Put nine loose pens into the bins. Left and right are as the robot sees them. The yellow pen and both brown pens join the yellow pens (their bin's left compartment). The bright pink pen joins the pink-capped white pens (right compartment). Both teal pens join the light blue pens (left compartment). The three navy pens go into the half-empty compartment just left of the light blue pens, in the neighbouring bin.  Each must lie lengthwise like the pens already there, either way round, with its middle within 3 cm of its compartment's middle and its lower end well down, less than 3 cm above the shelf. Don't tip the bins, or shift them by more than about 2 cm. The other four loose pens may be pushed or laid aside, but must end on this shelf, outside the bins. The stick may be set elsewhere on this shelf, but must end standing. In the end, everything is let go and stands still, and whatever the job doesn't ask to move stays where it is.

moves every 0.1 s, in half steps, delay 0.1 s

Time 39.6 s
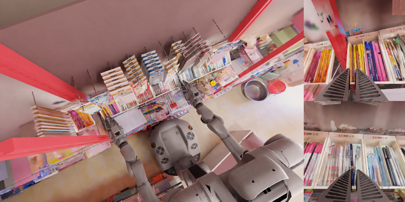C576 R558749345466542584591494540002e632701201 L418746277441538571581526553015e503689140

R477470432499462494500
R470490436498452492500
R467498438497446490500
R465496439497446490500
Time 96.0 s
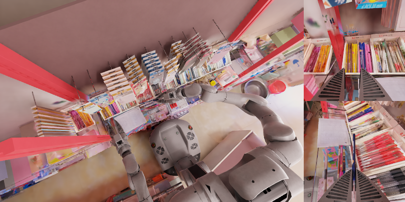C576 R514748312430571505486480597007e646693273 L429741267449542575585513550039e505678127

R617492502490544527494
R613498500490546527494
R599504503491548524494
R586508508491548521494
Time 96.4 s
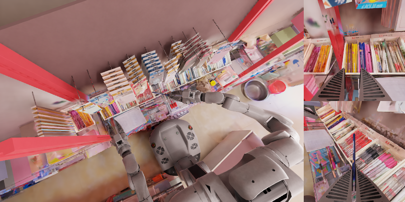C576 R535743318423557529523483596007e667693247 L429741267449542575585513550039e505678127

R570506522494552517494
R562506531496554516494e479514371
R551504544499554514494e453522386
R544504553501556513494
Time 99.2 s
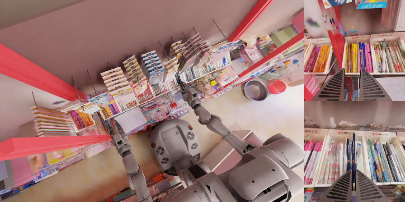C576 R557754347470542585593495536007e637703209 L429741267449542575585513550039e505678127

R501500502498498501506
hold
hold
hold
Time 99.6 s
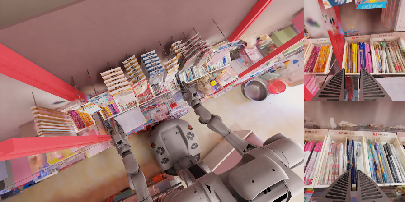C576 R557754347469543585593495536013e638703210 L429741267449542575585513550039e505678127

hold
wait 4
R505486488
R508470477
R503460457499488498488
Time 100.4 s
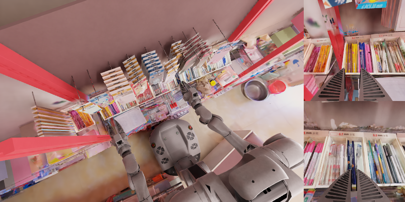C576 R557751346468543585593496537013e639703209 L429741267449542575585513550039e505678127

R497458442500476496488
R484474436498462492500
R471492438497450490500
R466498441498446489500
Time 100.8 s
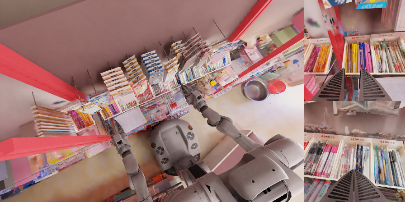C576 R554744334450545574581494558000e653698210 L429741267449542575585513550039e505678127

R467500443499446491500
R465502444498446489500
R465502447497446488500
R461502456497448483500
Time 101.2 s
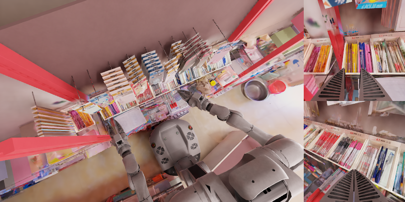C576 R546744322429550549552491585000e667694224 L429741267449542575585513550039e505678127

R460506463498450480500
R457510469499452478500
R452514472499452475500
R450514485500454472500
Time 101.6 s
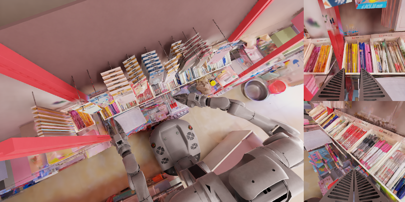C576 R537749311425563520518490598000e667692247 L429741267449542575585513550039e505678127

R449512499502458471500
R447510512504460467500
R443508517504460467500
R441498525505466472500
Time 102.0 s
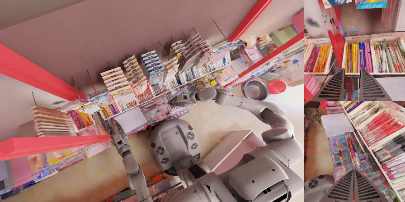C576 R529757303440580495484495599000e654691272 L429741267449542575585513550039e505678127

R443494526507470475500
R453494518506476483500
R459494517505482488500
R476496511503492494500
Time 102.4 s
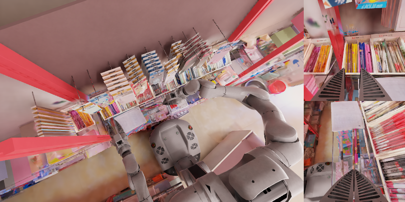C576 R521758304454588486466497594000e637687288 L429741267449542575585513550039e505678127

R485494511
R499500505
R501502506
R501502506
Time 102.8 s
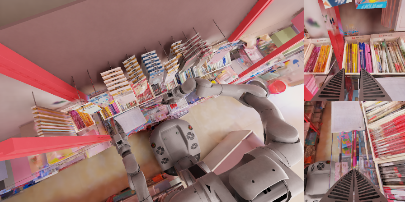C576 R520757305455588486466497594000e634685291 L429741267449542575585513550039e505678127

R500502504
hold
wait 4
R489510497
R481518495500502500500
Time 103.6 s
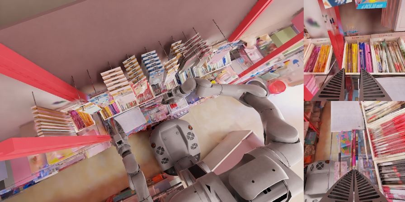C576 R519758306455588487466496594000e633686290 L429741267449542575585513550039e505678127

R481518490
R487520489
R497520490
R499516494
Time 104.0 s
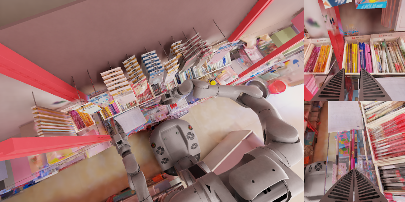C576 R516761305455588488467496594000e631687289 L429741267449542575585513550039e505678127

R501510495499500498514
R501506495499500498510
R501500495500500500520
R501498497500500500512
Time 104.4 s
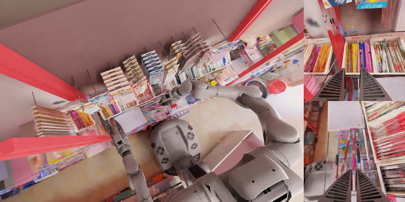C576 R516762305455588488466496594014e630687289 L429741267449542575585513550039e505678127

R502498499
R501498502498502501495
R489498497498500501494
R479498491
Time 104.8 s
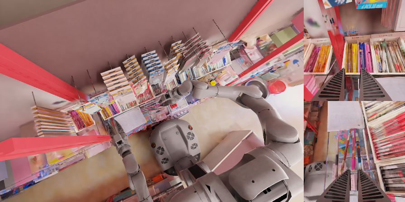C576 R516762305455588488467496594014e630688289 L429741267449542575585513550039e505678127

R480498489
R483498491
R485500495
R485500495
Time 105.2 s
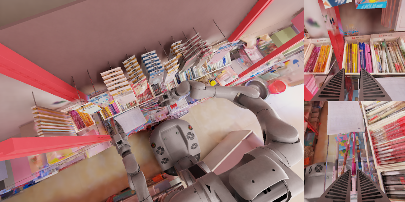C576 R512762303455588487466496594014e627688289 L429741267449542575585513550039e505678127

R488500495
R491500496
R496502498
hold
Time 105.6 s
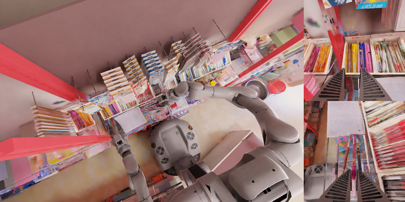C576 R510762303455588487466496594014e625688289 L429741267449542575585513550039e505678127

R502506499
R502508499
R502508496
R501506495
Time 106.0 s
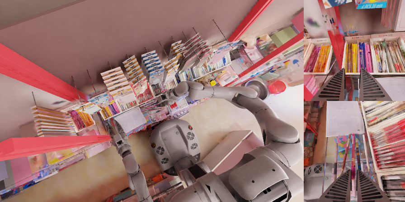C576 R510762303455588488467496594014e625688289 L429741267449542575585513550039e505678127

R501504495
R501504495
R501504495
R501502495
R502502496
R502502496
R502504496
R501504495
R501502495
R502502496
R502502496
R502502496499500498486
R502502496499500498486
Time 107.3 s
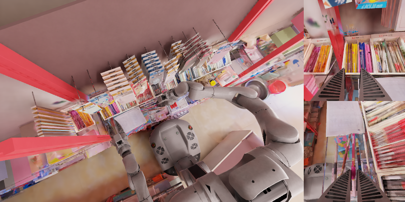C576 R510763303455588488466496594008e625688289 L429741267449542575585513550039e505678127

R501502497499502498493
R501502497500500500493
R502502499500500500493
R503484498496502509493
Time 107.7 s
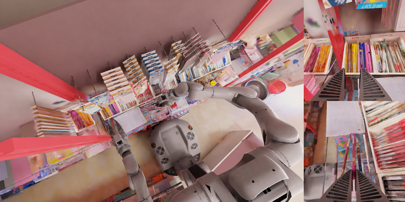C576 R510763303455588488467496594008e627689288 L429741267449542575585513550039e505678127

R504466495493502520493
R518462508494518529493
R534470519495534531493
R550488515495544528493
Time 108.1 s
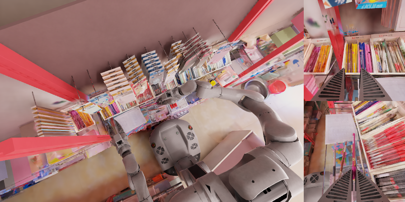C576 R512753308437578493480493598008e638693279 L429741267449542575585513550039e505678127

R553496511496546525493
R550500506497546523493
R542500506497546523493
R533498504499548522493
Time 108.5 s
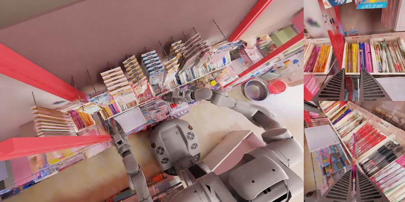C576 R521750315426565518516491598008e651699256 L429741267449542575585513550039e505678127

R526498508502550520493
R519496512503552517493
R515494519505552516493
R509494523506552515493
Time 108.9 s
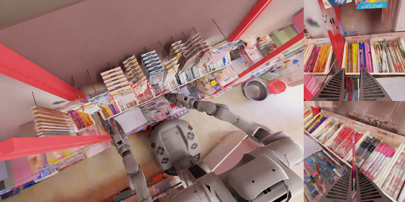C576 R526749320431556547551490586008e650703231 L429741267449542575585513550039e505678127

R501496518505552513493e428506382
R500498521507554512493e413500393
R500496521507556512493
R500498521506550510493
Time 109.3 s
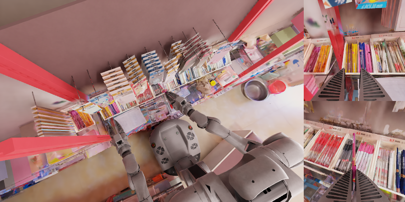C576 R527749325451547573579490560008e636704212 L429741267449542575585513550039e505678127

R499498519505544509493
R498498517504532507493
R496496514504524507493
R498492513505514504493
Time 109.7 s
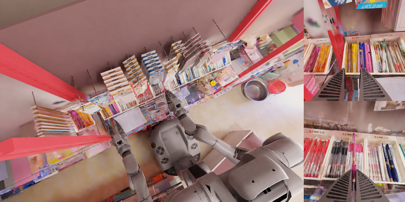C576 R528750327468543584592492539008e623702204 L429741267449542575585513550039e505678127

R497492506
R499492505
R499492505
R499492505
R499492505
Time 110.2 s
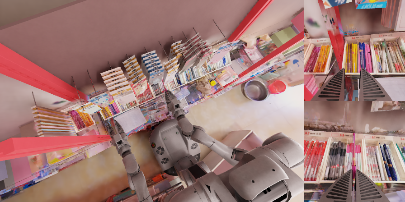C576 R527749328469542585593492537008e621702203 L429741267449542575585513550039e505678127

R500494504
R499496503
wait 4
R496520514498502501493
R493540527
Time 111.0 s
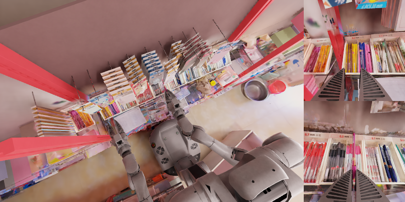C576 R527749329469542586593493537008e620702204 L429741267449542575585513550039e505678127

R497540527
R498526520
R499514510
R500508504
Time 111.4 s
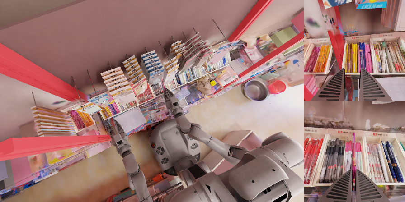C576 R526755333470542586593493536008e618703207 L429741267449542575585513550039e505678127

R501506502498502501514
R503506501498502501505
R504506502
R505506501
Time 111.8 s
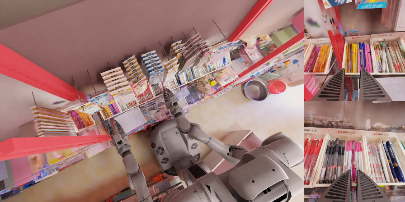C576 R526755333470542586593493536013e617703207 L429741267449542575585513550039e505678127

R503504501
hold
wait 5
R505476481
R510454464
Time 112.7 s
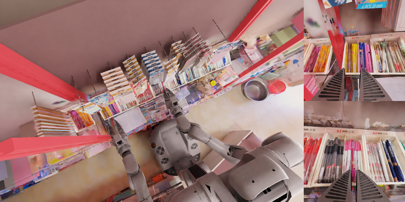C576 R527754333471542586593494535013e618702206 L429741267449542575585513550039e505678127

R513450439500498500528
R519458429499498498528
R524468417499498498517
R525474412
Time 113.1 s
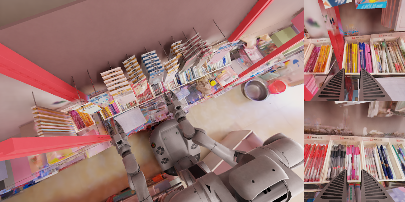C576 R530744321470542586593494536039e623699198 L429741267449542575585513550039e505678127

R517488442e521472453
R507498475e504484475
R500502493
hold
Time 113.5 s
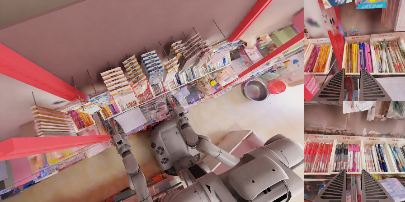C576 R531742313470542585593494536039e627696192 L429741267449542575585513550039e505678127

hold
hold
hold
hold
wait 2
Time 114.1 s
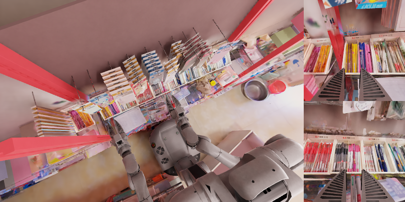C576 R532742313470542585593494536039e627696192 L429741267449542575585513550039e505678127

hold
hold
hold
hold
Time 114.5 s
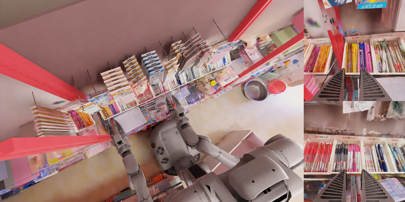C576 R532742313470542585593494536039e627696192 L429741267449542575585513550039e505678127

hold
hold
hold
hold
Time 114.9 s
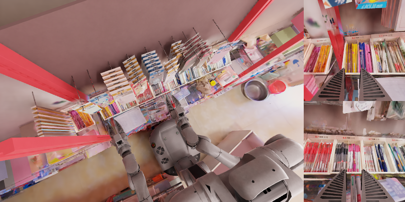C576 R532742313470542585593494536039e627696192 L429741267449542575585513550039e505678127

done
